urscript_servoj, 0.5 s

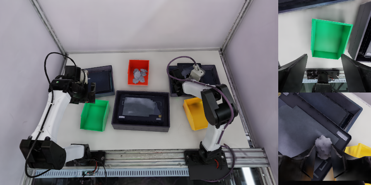R joints 20 106 62 -23 59 57, 390 -305 67, 48 -73 -48, -80 -59 10, 34. L joints -4 72 69 -63 -2 -3, 250 296 180, 40 0 -92, -1 -100 0, 79. Camera -174 -1 953, 52 3 -85, -1 -100 -3
servoj([0.3451, 1.8440, 1.0798, -0.4038, 1.0215, 0.9944]) # right
rq_move(155) # right
servoj([-0.0615, 1.2552, 1.1993, -1.1083, -0.0385, -0.0456]) # left
rq_move(21) # left

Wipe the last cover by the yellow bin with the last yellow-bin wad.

servoj([0.3628, 1.7993, 1.0547, -0.3907, 1.0475, 1.0416]) # right
rq_move(221) # right
rq_move(18) # left
